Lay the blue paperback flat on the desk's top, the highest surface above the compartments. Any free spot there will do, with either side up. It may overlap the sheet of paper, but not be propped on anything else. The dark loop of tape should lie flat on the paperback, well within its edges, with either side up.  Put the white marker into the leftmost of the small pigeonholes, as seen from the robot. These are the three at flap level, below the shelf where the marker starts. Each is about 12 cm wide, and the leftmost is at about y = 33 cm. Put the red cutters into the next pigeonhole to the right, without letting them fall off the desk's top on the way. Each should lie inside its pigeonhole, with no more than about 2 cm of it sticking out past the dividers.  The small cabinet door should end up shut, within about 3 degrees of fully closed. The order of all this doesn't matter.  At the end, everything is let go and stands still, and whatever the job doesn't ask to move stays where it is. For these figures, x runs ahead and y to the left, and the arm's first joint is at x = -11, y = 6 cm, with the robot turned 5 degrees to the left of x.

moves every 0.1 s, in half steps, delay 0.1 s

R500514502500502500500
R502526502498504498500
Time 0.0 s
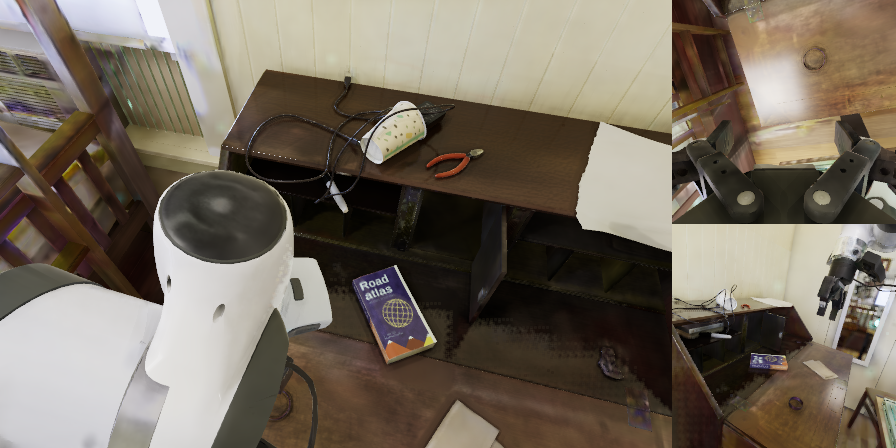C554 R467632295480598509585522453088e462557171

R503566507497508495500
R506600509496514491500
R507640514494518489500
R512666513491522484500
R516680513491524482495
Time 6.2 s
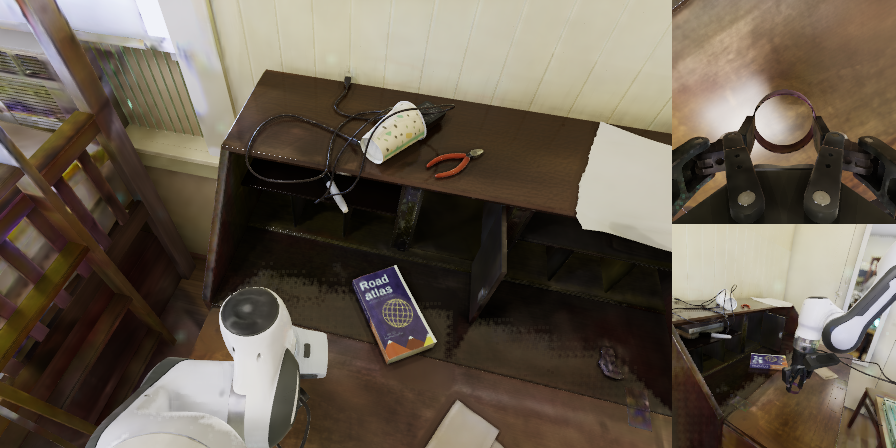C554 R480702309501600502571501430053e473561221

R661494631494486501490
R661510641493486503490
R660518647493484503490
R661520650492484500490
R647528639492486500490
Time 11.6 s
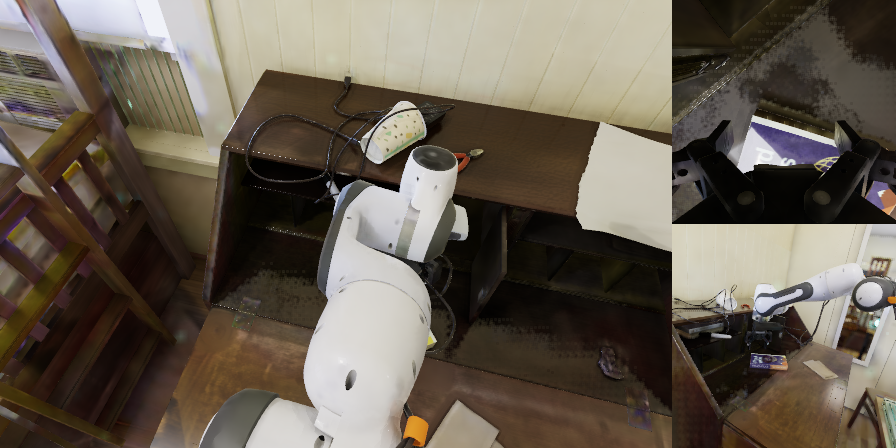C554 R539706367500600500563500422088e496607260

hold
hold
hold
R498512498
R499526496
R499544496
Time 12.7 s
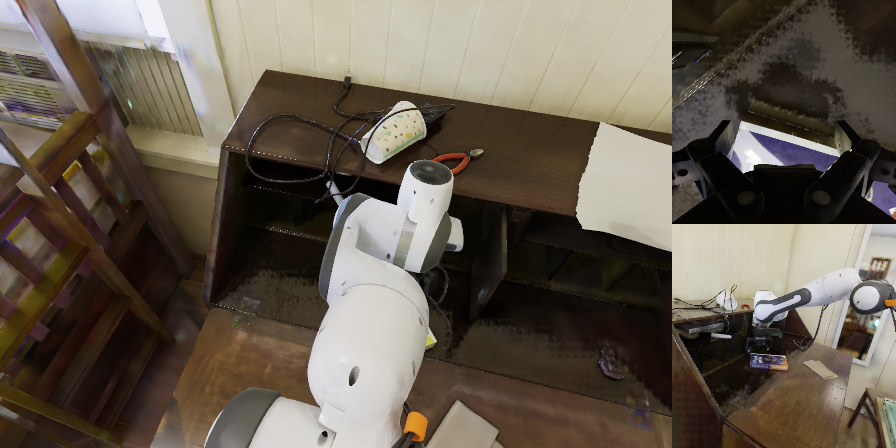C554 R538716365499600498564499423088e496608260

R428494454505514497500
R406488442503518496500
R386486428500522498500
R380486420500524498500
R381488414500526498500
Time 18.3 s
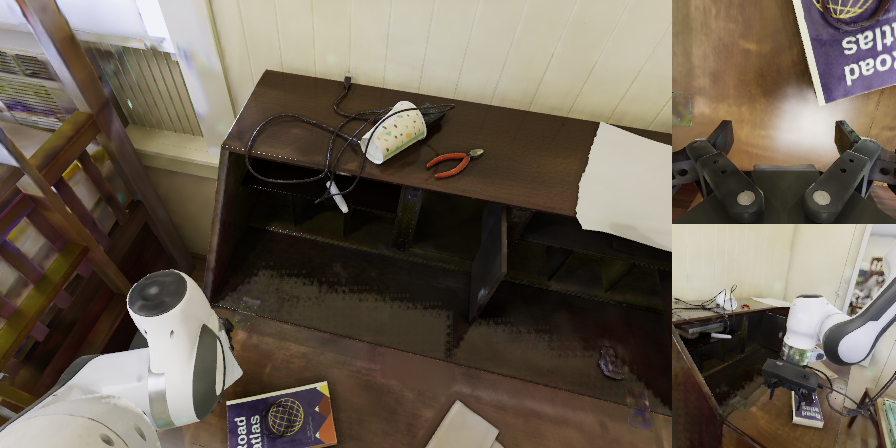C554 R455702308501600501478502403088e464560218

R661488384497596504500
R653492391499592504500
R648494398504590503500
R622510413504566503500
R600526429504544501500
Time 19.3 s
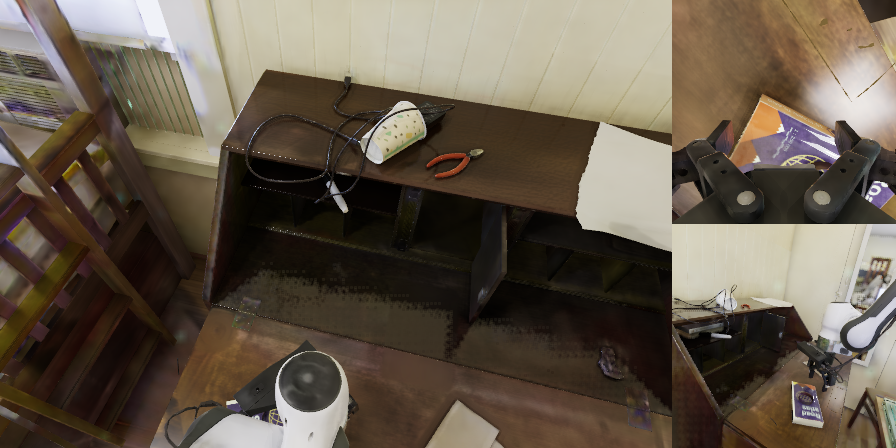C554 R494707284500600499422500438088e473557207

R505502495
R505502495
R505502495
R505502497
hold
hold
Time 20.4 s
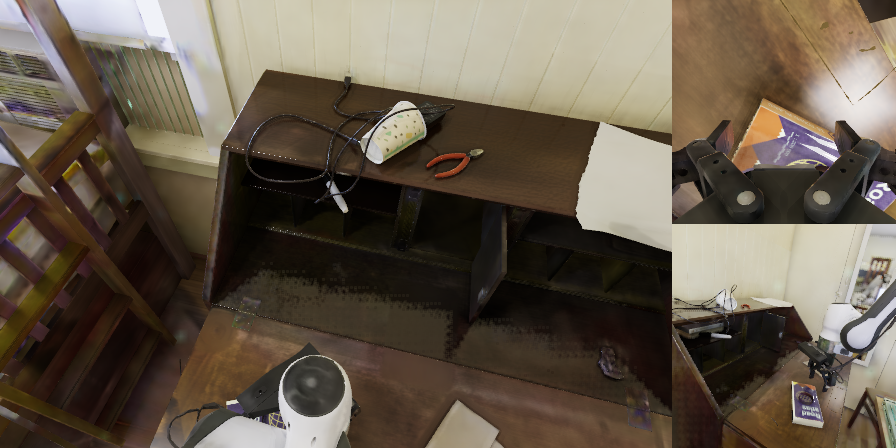C554 R494708283500600500422500438088e473557207

hold
R500516500
R500530500
R498552502
R498568502
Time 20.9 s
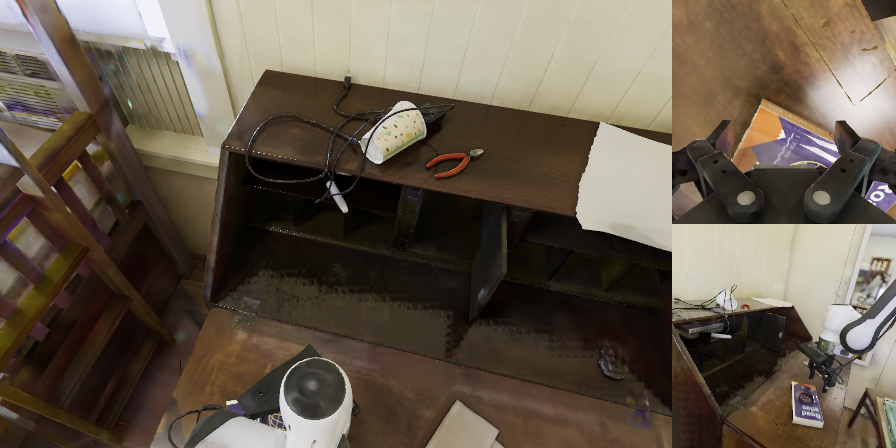C554 R494710283500600501422500438088e473558210

R490560510498496500500
R482544517498492500500
R468524534498480500500
R457508550500470500500
R442500564500456500500
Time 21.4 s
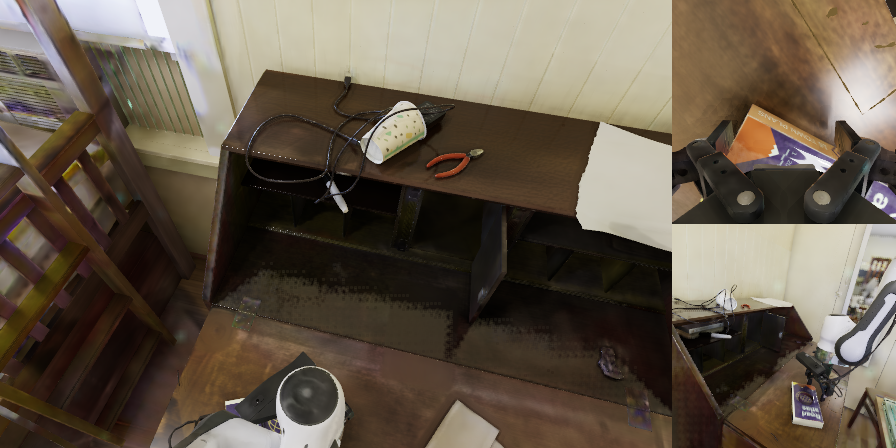C554 R491718285500600500426500432088e472561219

R427500569498448500500
R416502570496442499500
R411504567494440499500
R410504561494440499500
R409504555494442499500
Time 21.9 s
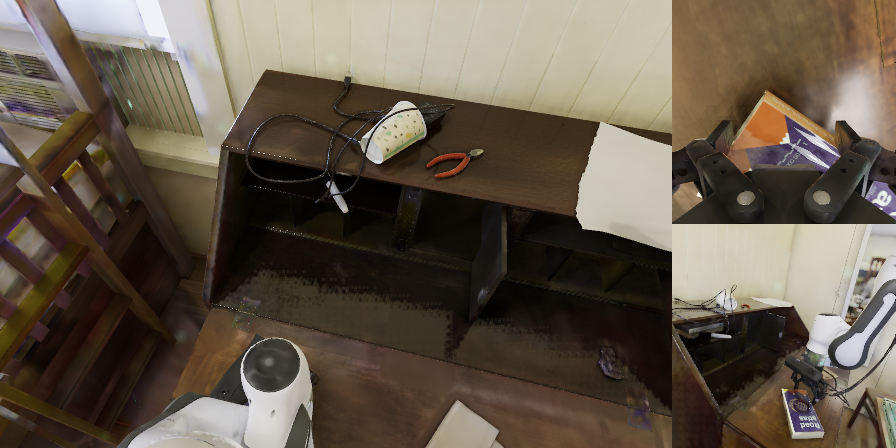C554 R477717297499600503453502412088e469562223

R410504551493444496500
R409504547493446496500
R405504544493446496500
R404504541493448496500
R403506537493450496500
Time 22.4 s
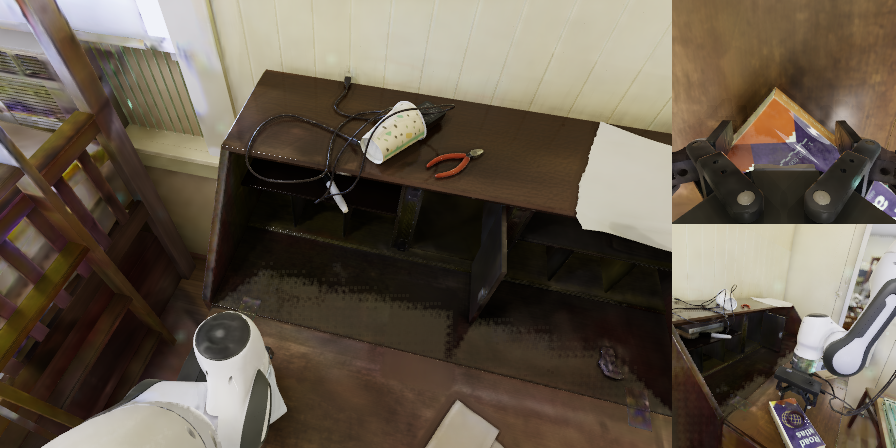C554 R460716305498600503485503401088e465564228

R401508535493450496500
R410508528493456494500
R423506525493462494500
R437506520495470495500
R447504518495474495500
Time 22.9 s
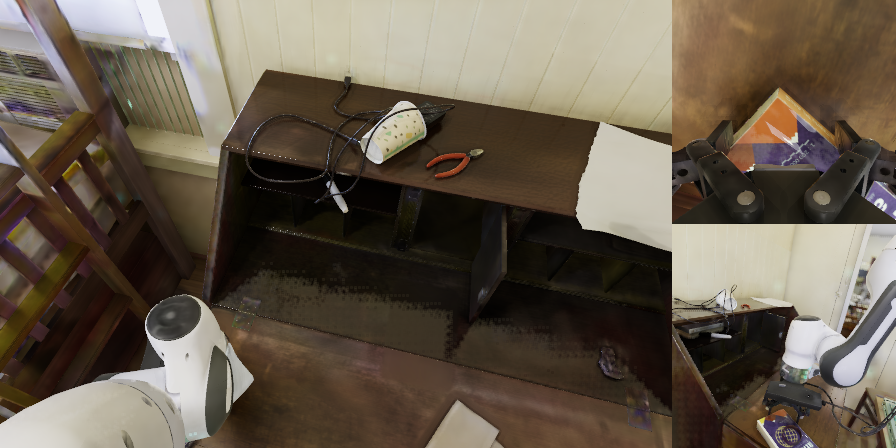C554 R444717310498600502511503401088e462567231

R461504512495480495500
R469504510493484494500
R480504506493490494500
R489504504495494495500
R493502503495496495500
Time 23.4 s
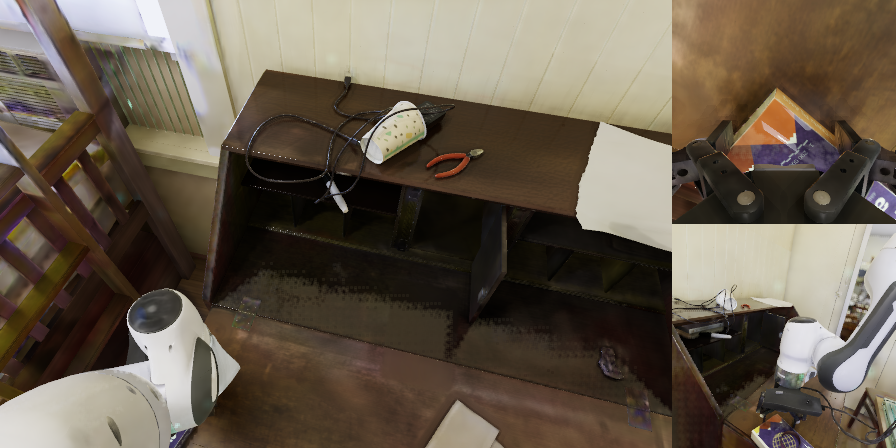C554 R440717312498600502518502402088e460568233

R494502501495496495500
R494502501495496495500
R494502501495496495500
R496502501495498495500
hold
hold
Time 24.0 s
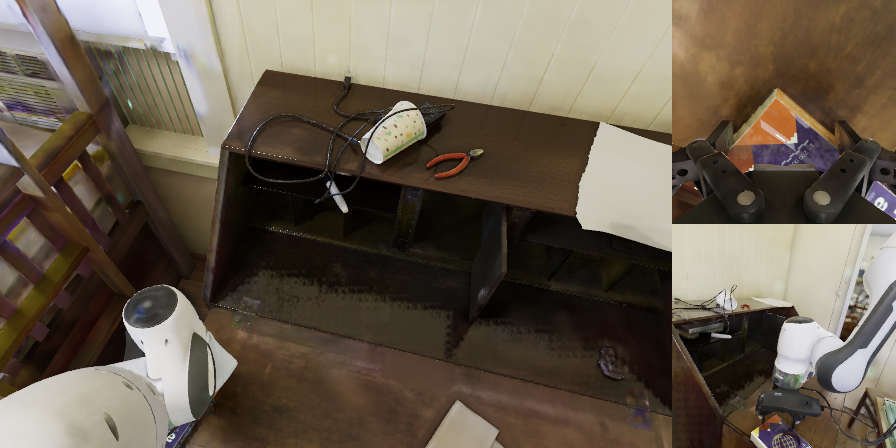C554 R439717312499600500521500402088e460568233

hold
hold
hold
hold
hold
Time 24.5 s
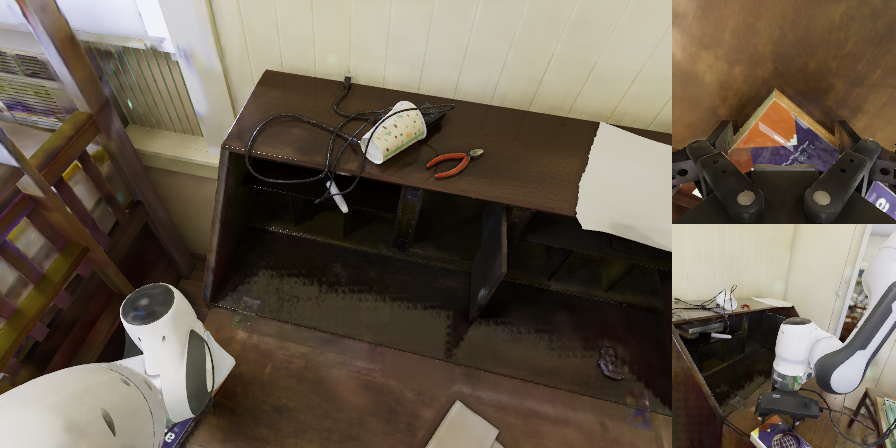C554 R439718312500600499520499402088e459568234

hold
R512484502
R522472504
R513432507
R501392504500502500500
R448396493502516500500
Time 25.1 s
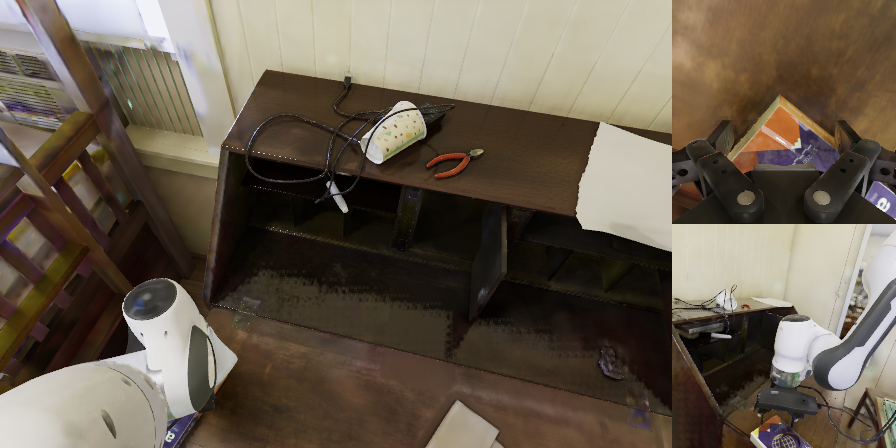C554 R440713314501600499519499402088e459567232

R398414479502532502500
R350450463502546502500
R327478456500552502500
R327494458498556502500
R334502466498556502500
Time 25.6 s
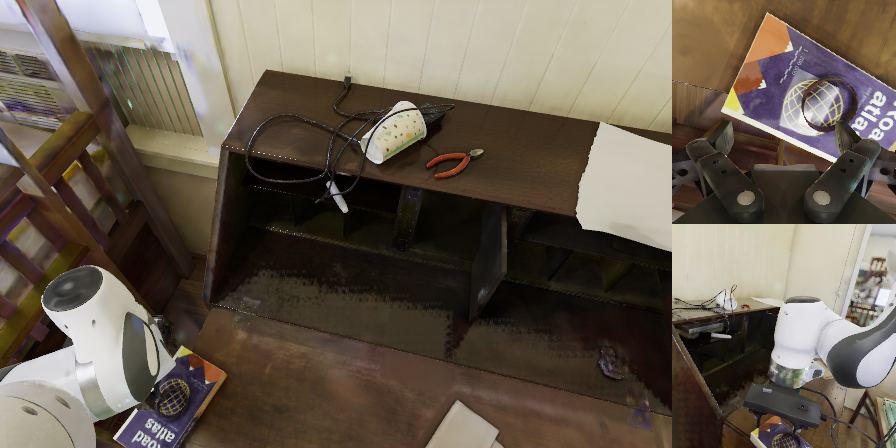C554 R415702309501600501492501400088e454565226

R380534479498544502500
R420564492498532502500
R467588499498518500500
R492596509500510502500
R511572504
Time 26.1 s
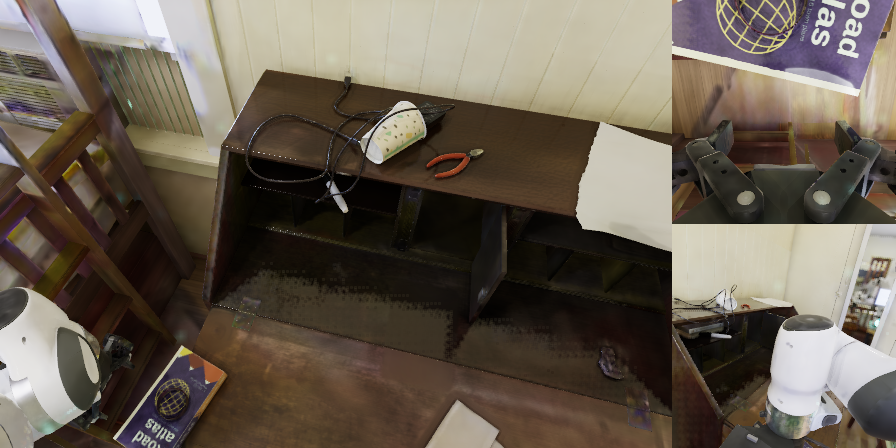C554 R400711305502600498472499404088e448568230

R521542496
R523514488
R525500479505500503500
R526496471505498503500
R530494463505498503500
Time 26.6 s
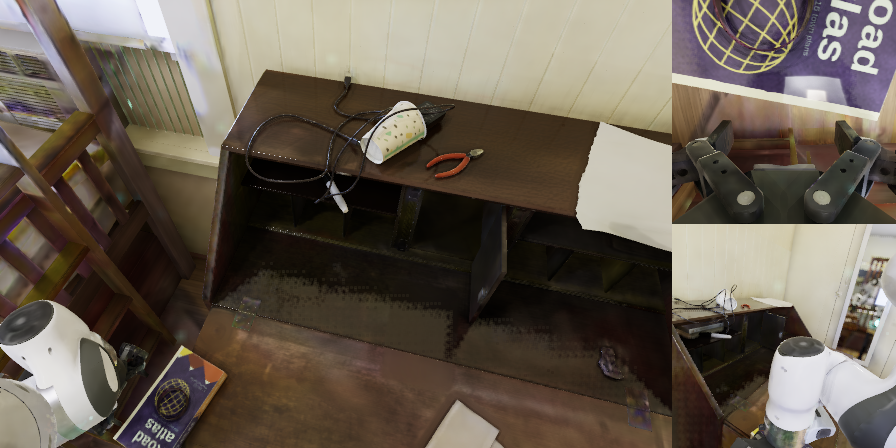C554 R403718303502600497471498404088e446571233

R527494467505498505500
R524494470505498505500
R521494478505498505500
R518492483505498503500
R515490489
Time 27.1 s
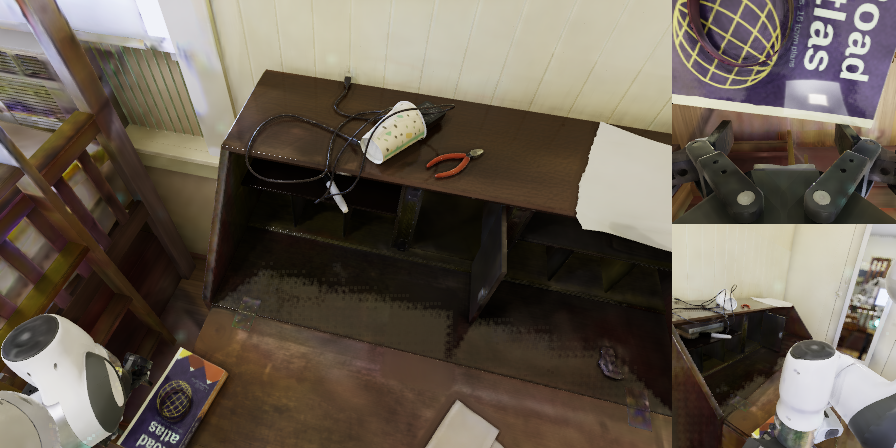C554 R405719300502600498471499404088e447570232

R514490491
R512490492
R512490492
R512490492
R509490494
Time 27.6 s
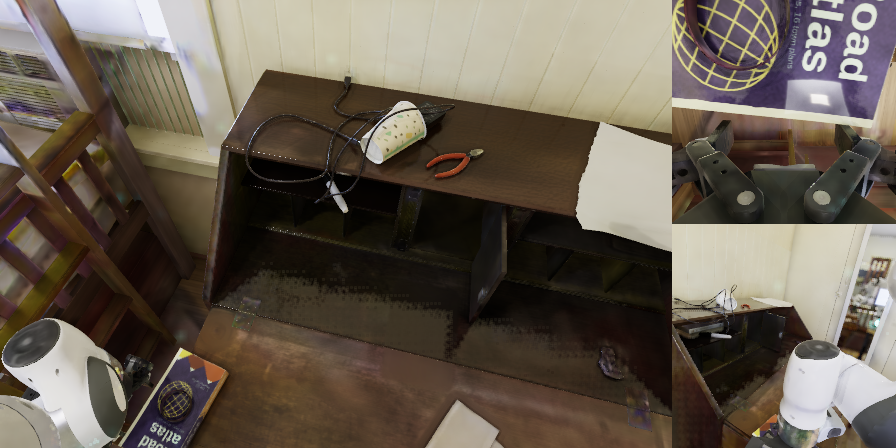C554 R406719299501600500471500404088e447569231

R507494497
hold
hold
R496502501
R496502501
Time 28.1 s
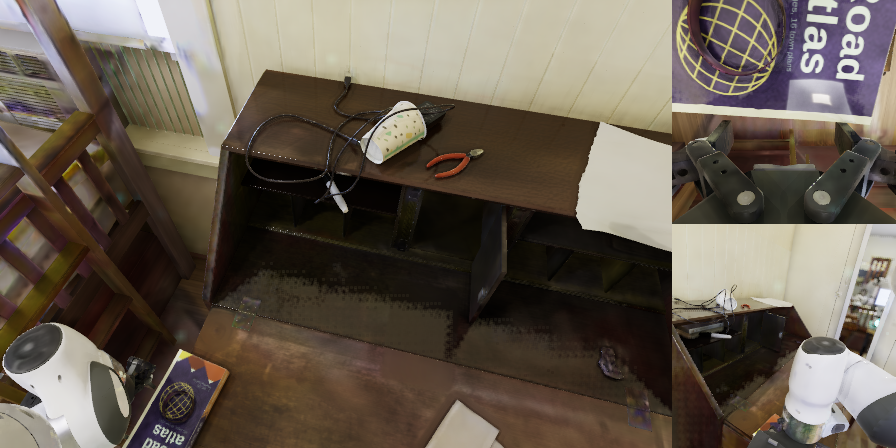C554 R407718298501600500471501404088e449568229

R496502501
R496502501
R496502501
R496502501
R495502503
R497502504
R497502504
R489492506
R480480508
R483436513
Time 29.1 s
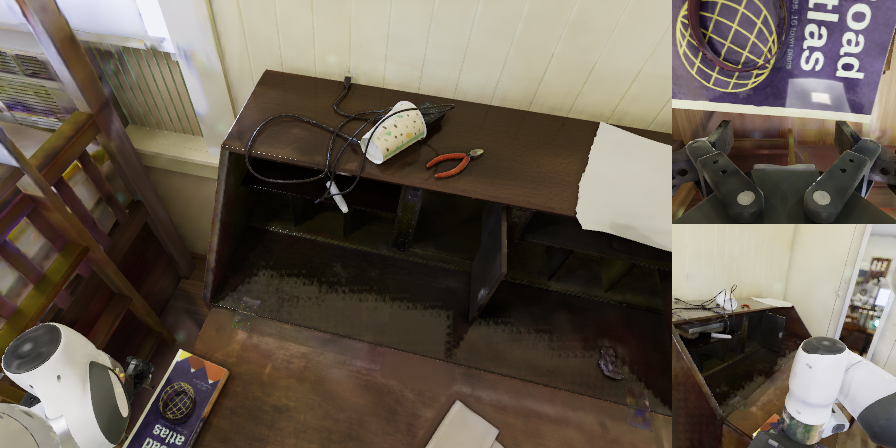C554 R406716299500600501473501404088e450567228

R493396513
R537382526499486494500
R578384537500470490500
R624408552504450482500
R658432565507438477500
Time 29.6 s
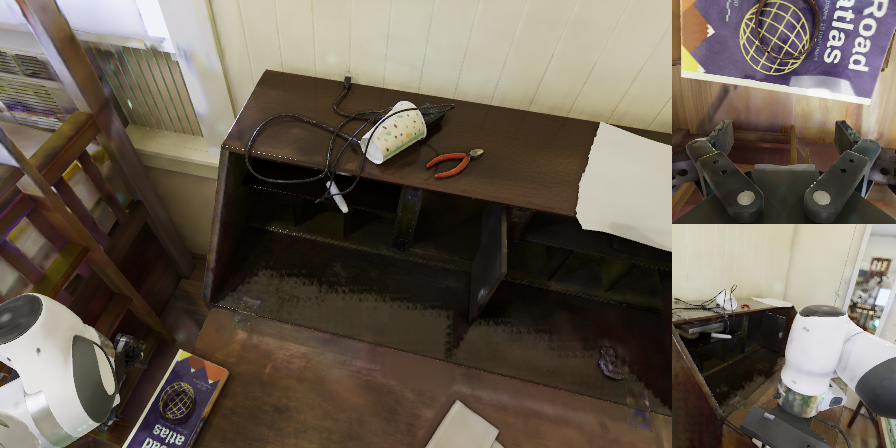C554 R412700306503600504485504401088e454563223

R673450572508430473500
R675458573508426473500
R671460572508424473500
R666458575510422473500
R663456581512422474500
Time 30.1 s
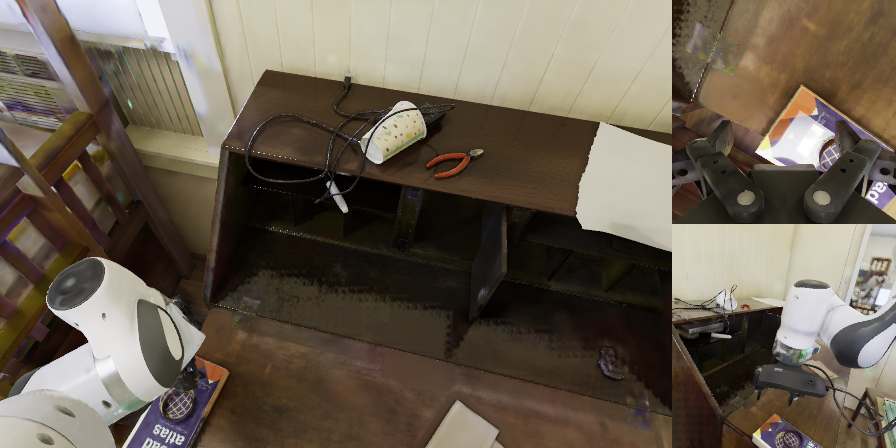C554 R445693322515598514532509406088e461561220

R661456582512420474500
R661456582512420474500
R660456584512420474500
R657458590513422474500
R654464593515422475500
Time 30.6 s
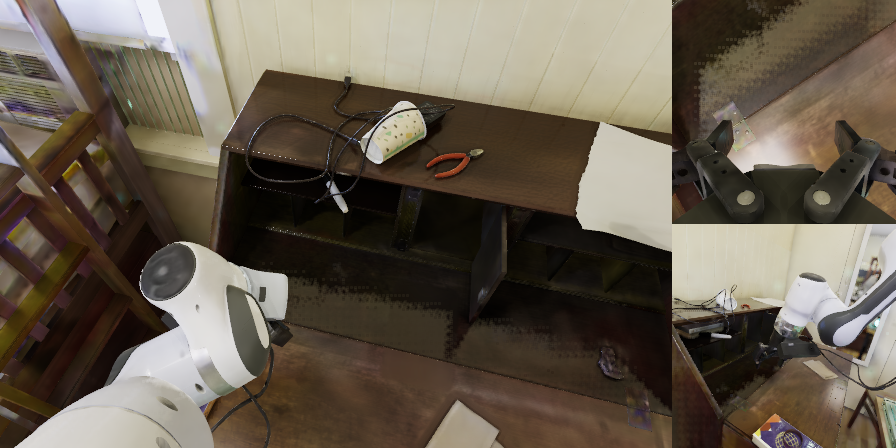C554 R477684337518593531575507434088e468561221

R636474602521424476494
R617484606525426479494
R575498583519448486500
R553504589525450489486
R526506571520464494486
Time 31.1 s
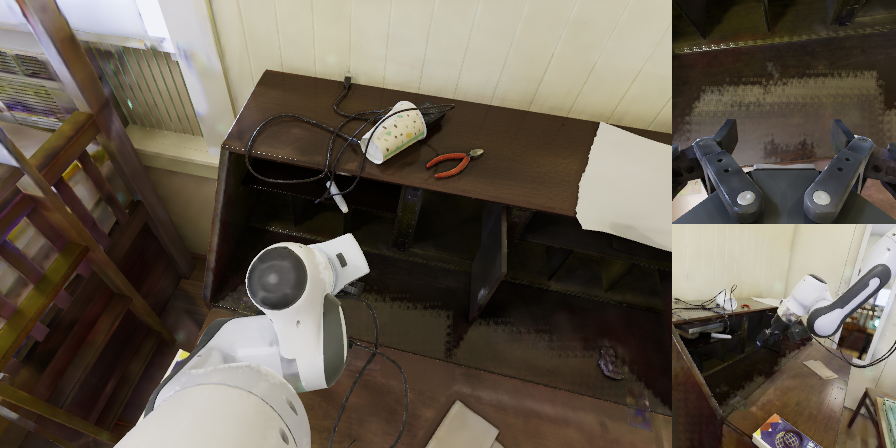C554 R499679353512584552596503473074e478565226

R527508579524462495489
R527504569521468496500
R531502586531460496485
R536502601539454498485
R536504603541454500481
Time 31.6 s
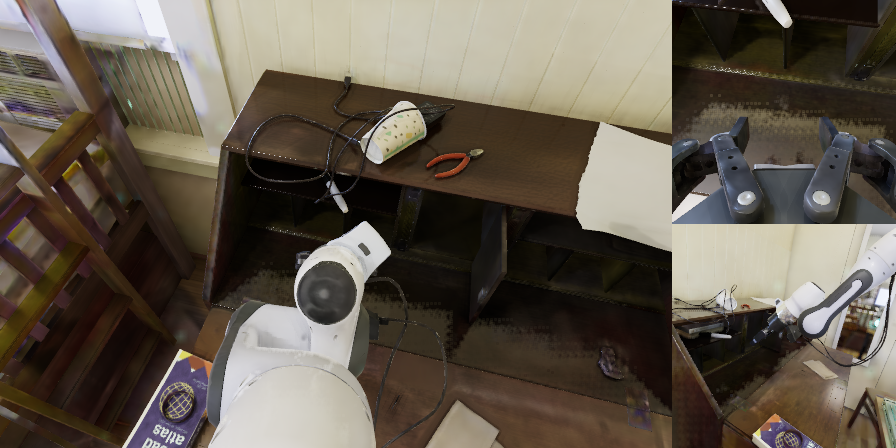C554 R503678363502576565600501497054e492571230

R536506601540458502491
R529506586534470505492
R516506571525478505500
R502506551518486504500
R493504535510492502500
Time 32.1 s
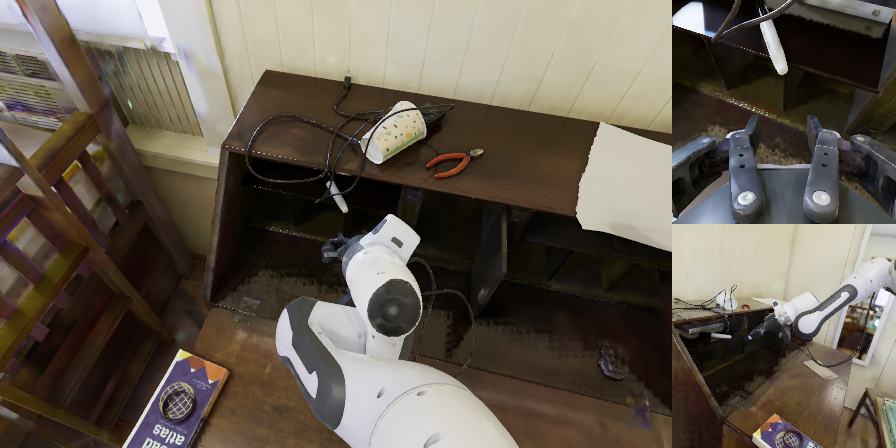C554 R510679374488564576599499516045e514585231

R489504522505496503500
R489504514
R492506509
R496508507
R497510505
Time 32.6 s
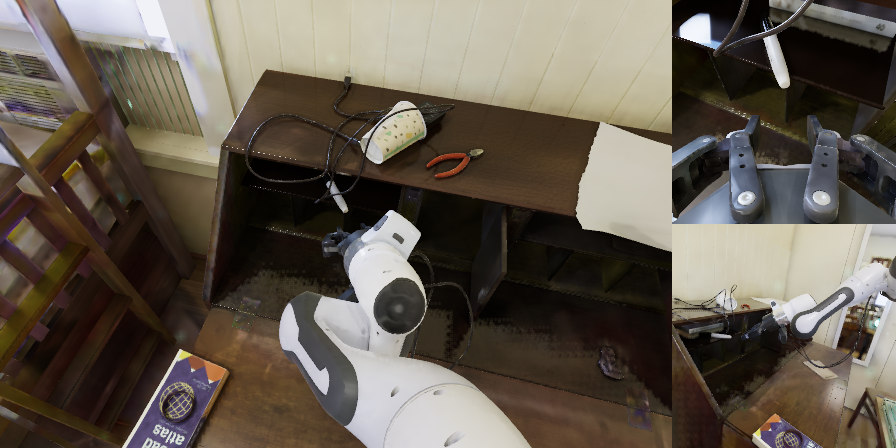C554 R509678377486562577598500518045e517589232

R499508504
R497506504
hold
hold
hold
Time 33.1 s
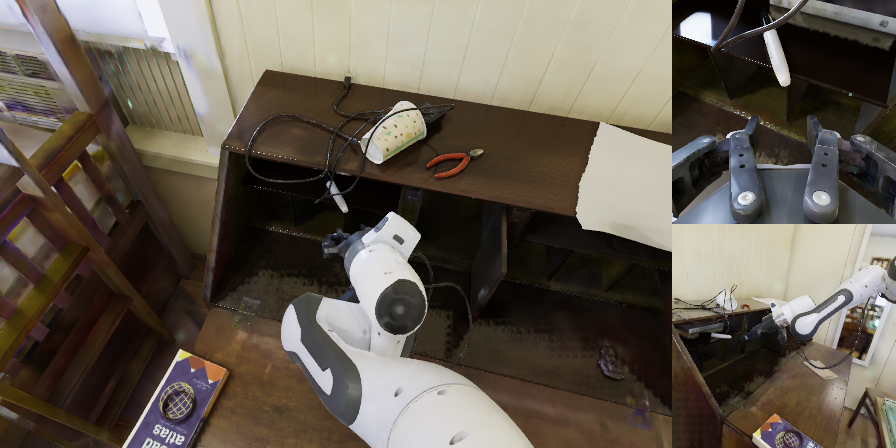C554 R508679377485562577598501518045e518590233

hold
hold
hold
hold
R504500499
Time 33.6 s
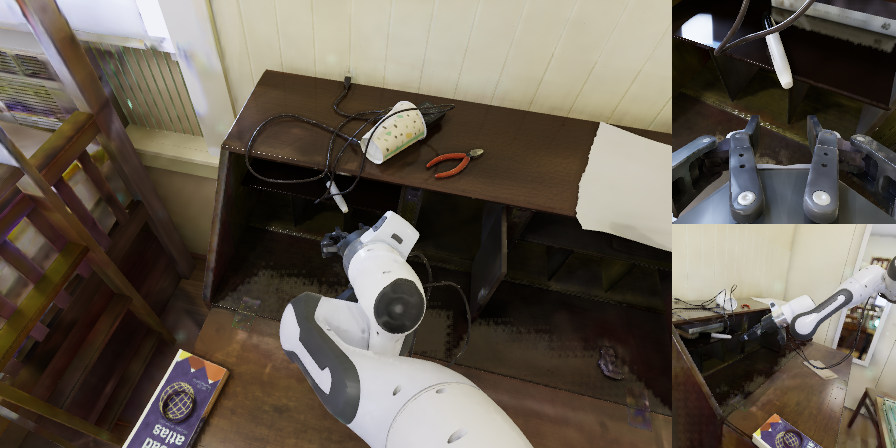C554 R508679377485561578598501518045e518590234

R504500499
R501500513
R497502526
R491502551502500498500
R485504572
R484506576
R487508575
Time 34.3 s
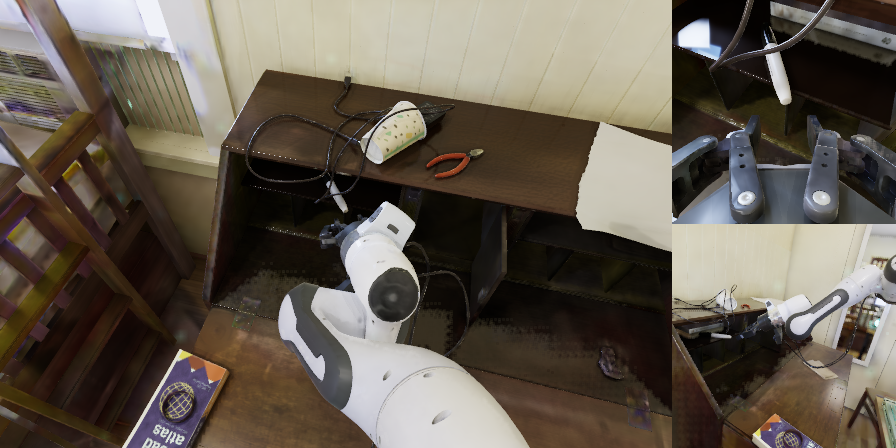C554 R506678385486560579598497519045e516592238

R493512564497502505500
R497514555497502505500
R503516537497502505500
R504520521495502505500
R504518511495502505460
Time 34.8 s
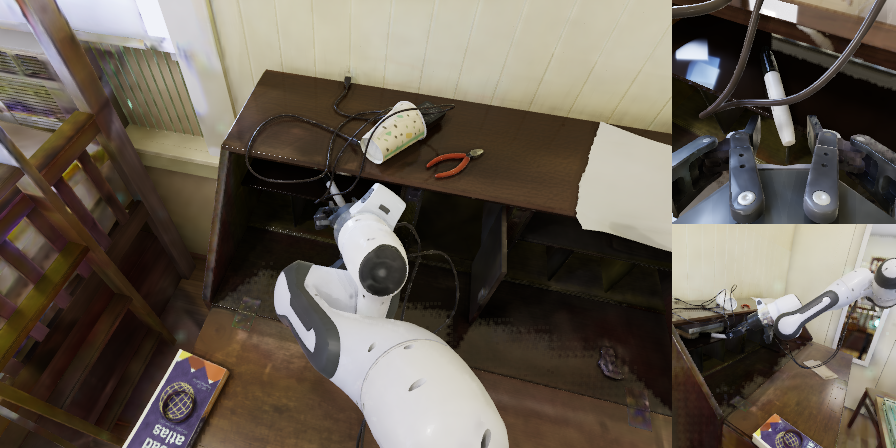C554 R505678394486558580598498519045e513597244

R503516505493502505460
R504512503493502505460
R502510500493500503470
R502510500493500503480
R500510500495500503484
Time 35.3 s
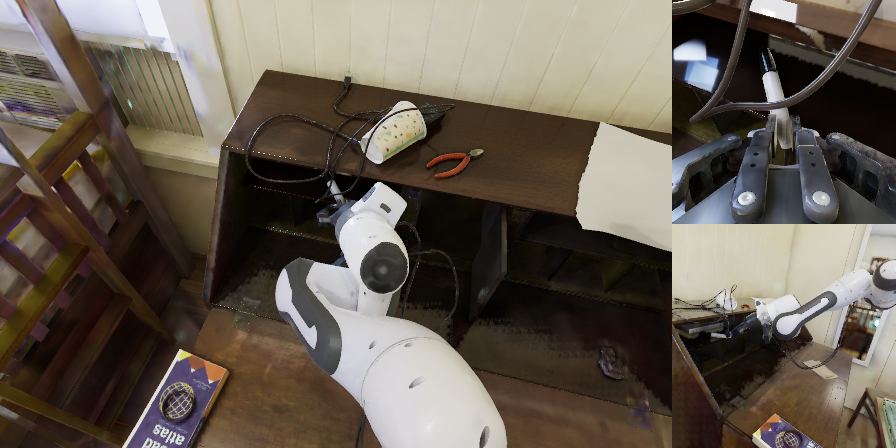C554 R505679395486559580598498518015e513598245

R498510498495500503484
R498510498497500504485
R499510496
R499510496
R499510496
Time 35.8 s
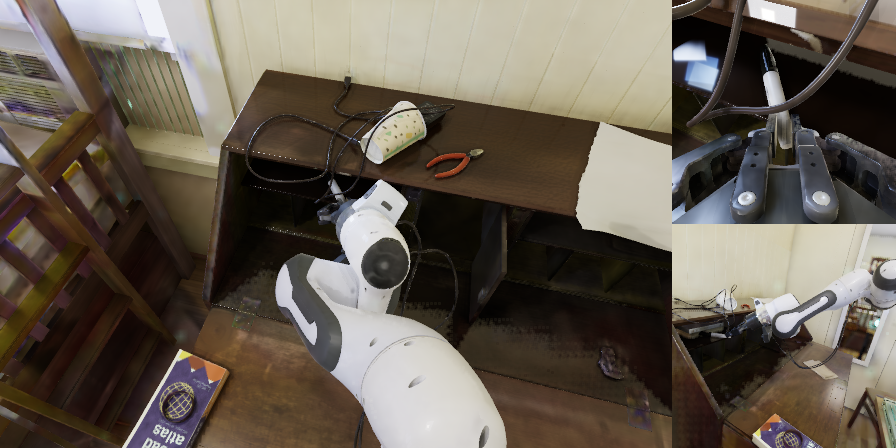C554 R505679395486560579598500518015e513598245

R499510496
R499510496
R499510496
R499510496
R499510496
R499510496
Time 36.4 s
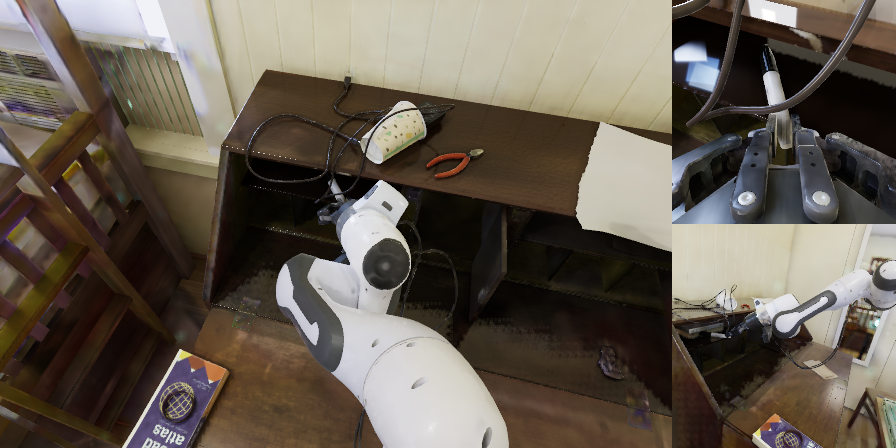C554 R505679395485559579598500518015e514598243

R500496482
R502484470
R509478428496500499490
R515474389
R502472353493510494490
R484472331491520492490
R440490347491528492490
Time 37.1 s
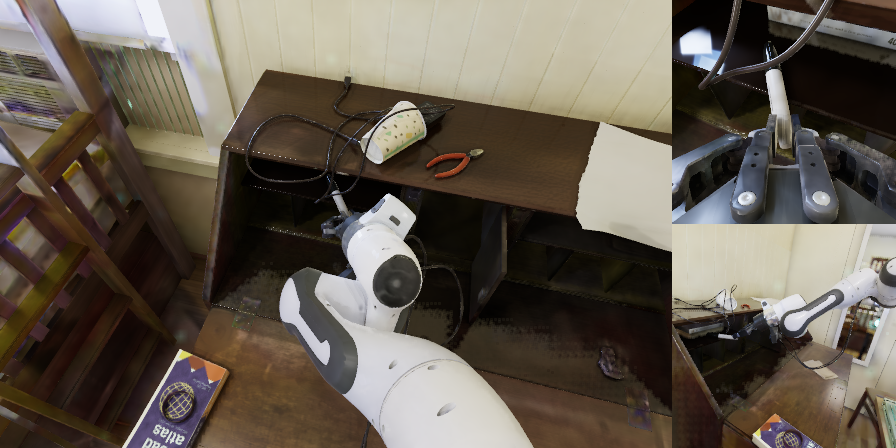C554 R506680382485561577599503517015e513592239

R407506366491534492490
R378526418495530493490
R359534463502526492490
R351536500507522495490
R352542523511518494490
